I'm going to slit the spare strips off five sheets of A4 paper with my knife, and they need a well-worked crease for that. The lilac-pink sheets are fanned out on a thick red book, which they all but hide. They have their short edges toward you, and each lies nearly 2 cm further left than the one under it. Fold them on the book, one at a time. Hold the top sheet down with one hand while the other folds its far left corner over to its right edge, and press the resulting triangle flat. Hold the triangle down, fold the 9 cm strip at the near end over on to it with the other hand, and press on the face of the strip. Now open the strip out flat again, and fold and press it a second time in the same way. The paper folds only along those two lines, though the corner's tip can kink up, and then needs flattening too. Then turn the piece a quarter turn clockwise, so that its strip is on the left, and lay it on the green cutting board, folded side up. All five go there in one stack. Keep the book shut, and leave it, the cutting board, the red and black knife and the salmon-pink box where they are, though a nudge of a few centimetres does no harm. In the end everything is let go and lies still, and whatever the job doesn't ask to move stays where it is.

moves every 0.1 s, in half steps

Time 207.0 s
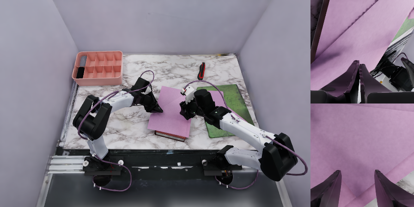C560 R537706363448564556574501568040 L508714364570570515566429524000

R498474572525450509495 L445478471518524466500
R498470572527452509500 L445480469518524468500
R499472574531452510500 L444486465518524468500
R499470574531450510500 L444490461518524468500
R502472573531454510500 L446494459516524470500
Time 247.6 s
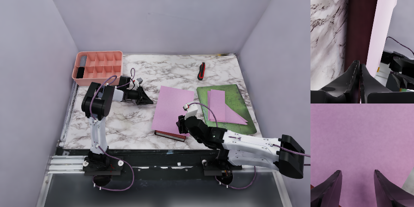C560 R533709347464550579592508537039 L496722382592536513536407504000

R480510500502494502500 L501544490493496509500
R480512498500494500500 L501544490491496509500
R480510500 L499544490491496509500
R480502500504494504500 L499540490491496507500
R478492499505494509500 L499528492493498505500
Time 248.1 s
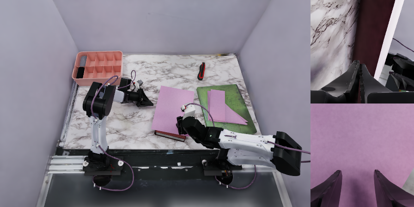C560 R533713347467554577593504537039 L496727381591540513539408507000

R480488500505496509500 L500512498
R480488500505496511500
R480488500505494511500 L500496502
R480488500505496511500 L500496502
R482488500505496509500 L500496502
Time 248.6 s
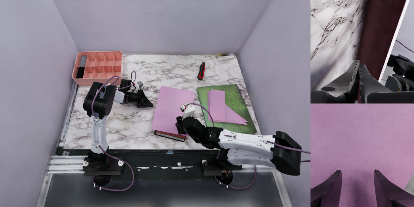C560 R532712347465553578592505538039 L496728381590541513540409508000

R486492500503496506500 L500496502
R492498501 L500496502
L500496502
R502506498 L500496502
R504508498 L500496502
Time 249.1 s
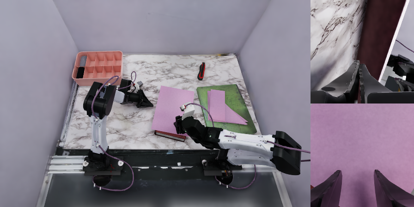C560 R530711348463550578592508539039 L496728381590541513540409508000

R504508496 L500496502
R504506498 L500496502
R502504498 L502496502
R502504498 L502496502
L502496500
hold
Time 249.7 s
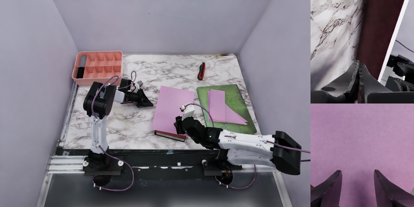C560 R530711347463550578592507539039 L496728381590540513540409508000

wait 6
R502518500497500492500 L527502493
R500534500494500485500 L554504488
R500542502490500483500 L554502488
R498538502492500483500 L537504496
R509536491490498483500 L507506507498490502500
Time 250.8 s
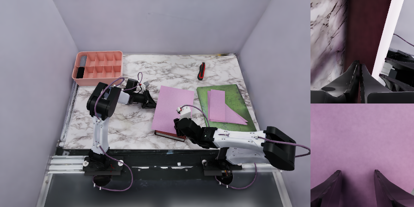C560 R531719346468558575592500540039 L505726378592539508538408504000

R522544480484496478500 L490506515498486504500
R527546479484496478500 L490508513498488504500
R527544479484498480500 L491498511498490504500
R527542479486496480500 L491486509500490504500
R526540481486498480500 L491472509500490504500
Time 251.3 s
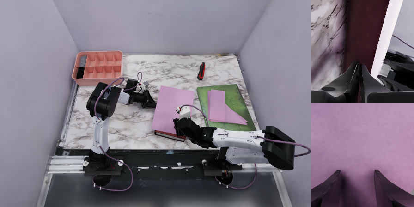C560 R531719347468558575592499540039 L505726378592539509538408506000

R526542481486498480500 L491458509500490504500
R527542479486498480500 L499442508502490504500
R527540479486498480500 L507434507502490502500
R526540481486498482500 L518432498502490502500
R528542481486498480500 L529436491502490502500
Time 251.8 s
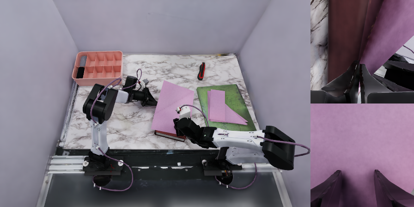C560 R531719347468558575592499540039 L505718378592539510538408507000

R528542481486498480500 L541444479502492504500
R527542479486498480500 L546452471500492504500
R527542479486498480500 L544472467498490504500
R527542479486498480500 L540490464496488504500
R528540481486498480500 L542506469498488504500
